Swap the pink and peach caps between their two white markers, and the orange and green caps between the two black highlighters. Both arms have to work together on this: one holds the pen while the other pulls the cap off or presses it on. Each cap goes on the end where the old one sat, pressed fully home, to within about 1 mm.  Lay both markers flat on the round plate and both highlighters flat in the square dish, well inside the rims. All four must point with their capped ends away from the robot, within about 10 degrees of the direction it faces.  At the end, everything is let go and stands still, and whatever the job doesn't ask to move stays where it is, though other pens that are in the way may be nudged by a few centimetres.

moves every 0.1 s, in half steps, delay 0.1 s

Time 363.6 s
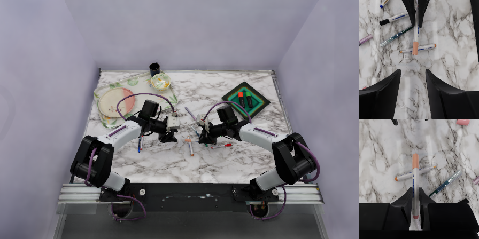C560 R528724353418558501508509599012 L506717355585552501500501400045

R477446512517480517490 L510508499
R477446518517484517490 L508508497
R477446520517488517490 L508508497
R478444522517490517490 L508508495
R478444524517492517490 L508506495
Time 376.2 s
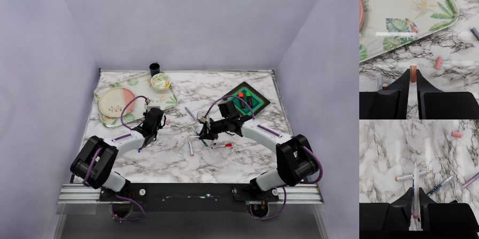C560 R528717354417556500503504600012 L472726383497556583600502502011

L498550502506494502490
L498552500506496502490
L496546496504496504490
L496540496504496504490
L496534496504496502490
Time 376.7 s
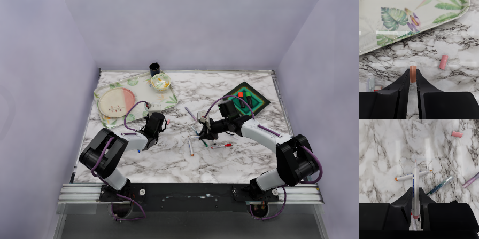C560 R528717354417556500503504600012 L472734384496555584600502504011

L496536494
L493538490
R504500500 L493534490
R508500499500502500490 L493530490
R508500499500508500490 L493526490500496506490
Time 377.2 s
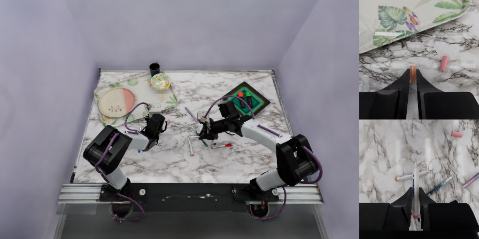C560 R528717354417556500503504600012 L472736385496554584600501504011

R508500499500514500490 L491526489498496506490
R500500498500524502490 L491524487498496506526
R496500496500534500490 L491524487498498506526
R494500498500534500490 L491524487498498506524
R494498502502524500490 L491522489498498506500
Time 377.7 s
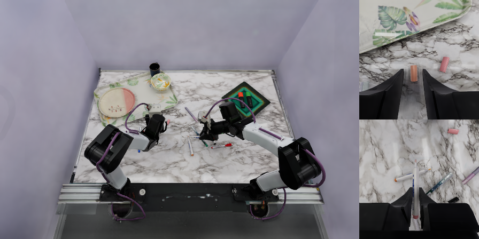C560 R528717354417556507511504599012 L472737385496553585600501504035

R499500508502518500490 L495512492
R504504506502514500490
R506506500500510500490 L498502498
R506506498500508500490
R504502498
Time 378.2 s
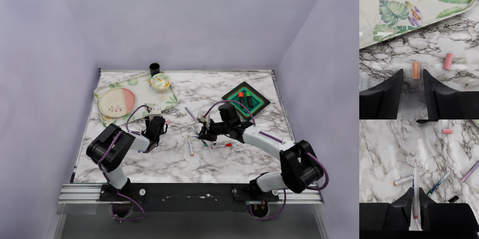C560 R528717355418556513519504598012 L472739384494553585600503505036

hold
hold
hold
hold
hold
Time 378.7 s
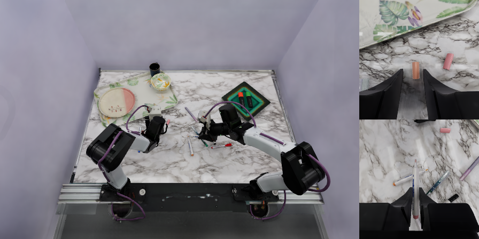C560 R528717355418556516521503598012 L472739384494553585600503505036

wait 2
R486500499500514500490
R472500498500530500490
R458498501500546500490 L500498498
R457492511502556502490 L500496498
R458488527504566504490 L500488498
R462488533504570504490 L500480498
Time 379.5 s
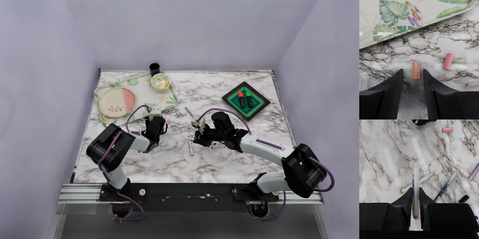C560 R521718351423558526534503594012 L472739384494553585600503505036

R464488535506572506490 L500466498
R466492535504574504490 L500450498
R467494537504574504490 L502428504
R463490539506574504490 L507410510
R457474543511574507490 L505398510506502496500
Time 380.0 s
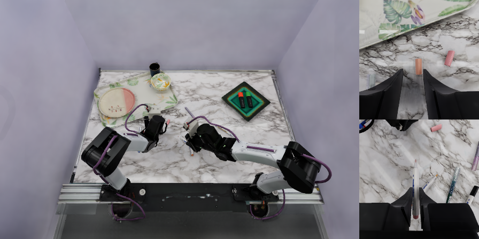C560 R514720349437559550563501578012 L470735382493555583600505505036

R455466543513576509490 L500398504504506498500
R461470541511576507490 L487410493500514498500
R468480534508576503490 L481420487498522498500
R476488530506574500490 L468436478498534498500
R480492526506574498490 L464446473498544498500
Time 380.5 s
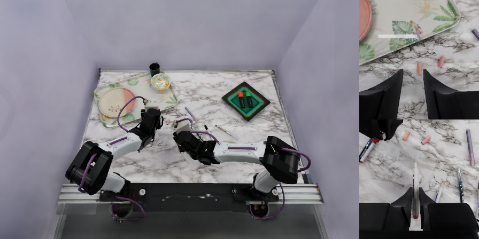C560 R502717352457554572586501551012 L469720382498553585600503501036

R484494521506572496490 L463458465498554498500
R487496519506572494490 L465474455496560500500
R491500515507572489490 L470480450496568500505
R497500512507572487490 L476482448496572500505
R505508510507568485490 L482480445498574498505
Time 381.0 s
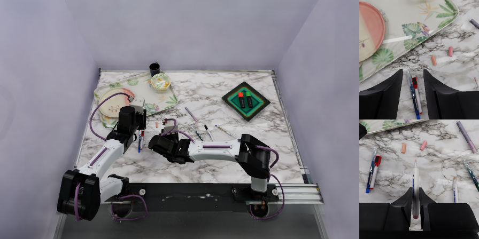C560 R491716353484554583599504516012 L456712378516553583598503480039

R515512507507564483490 L486478443498578496500
R529526506509556481490 L490470443500580496500
R534538505508546479490 L490456447504580494500
R542556503508534477490 L494450450507580491500
R542566505510522479490 L496458448505578490500
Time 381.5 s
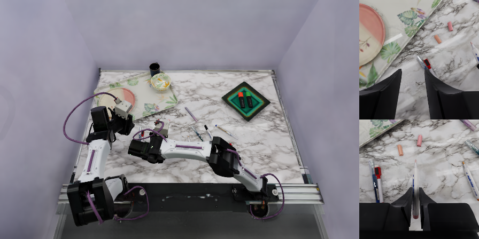C560 R485723352513556582598504482012 L443709370542557571584503447042

R537568507511514481490 L502464448503570488500
R529566510511508485490 L508464449505564486500
R525560512511504485490 L519464454507550485500
R523558512511502485490 L523466460507540485500
R517542513511502487490 L530468470507526483500
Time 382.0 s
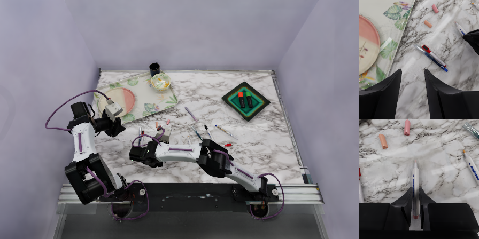C560 R488734351519556581597501477012 L438708365560559554566502425042

R515526513511502487490 L529466482507518483500
R517514513511500487490 L525468490507510483500
R519512511509500487490 L522466494507506483500
R519512511509500485526 L518466499507504483500
R521510508507500485526 L518466499507502483500
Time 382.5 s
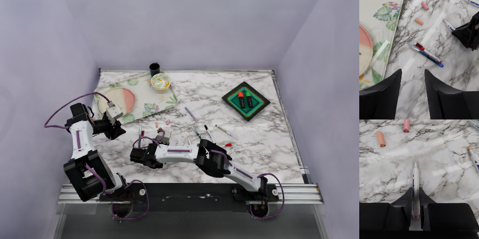C560 R487737352518554582597503477013 L440708362565558549560502420042

R521510508507500485523 L516470501505502486500
R521508508507500485500 L514478499505502488500
R519504507505500486500 L510484499503502492500
R516502503501500488500 L506490500
R512492501499500492500 L502496502
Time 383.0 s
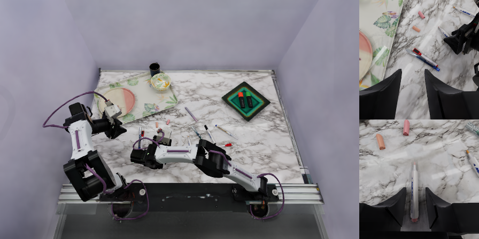C560 R488737353520550584597501477037 L442704362569553550559500419042

R508484499498500494500
R506466498
R504450500
R500426500
R494404500
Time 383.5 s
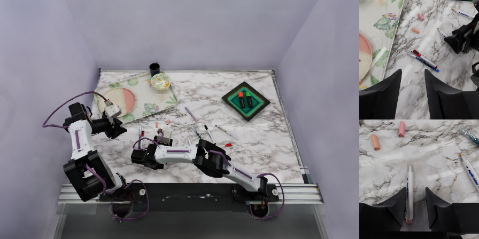C560 R490736353522549584597495477037 L443704362569552550559499419042

R493390513498502506500
R496382524498502506500
R502390550498502506500
R509402570
R515422567
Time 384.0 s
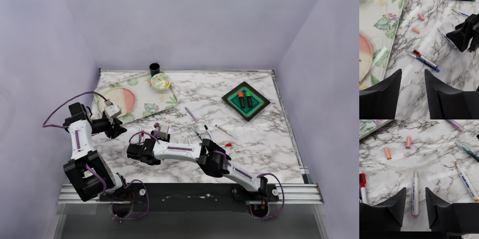C560 R489725357523549584597494477037 L442704362569552550559500419042

R510428577499500508500
R496430581501498512500
R487430591503498518500
R481432570503496518500
R482440576503496518500
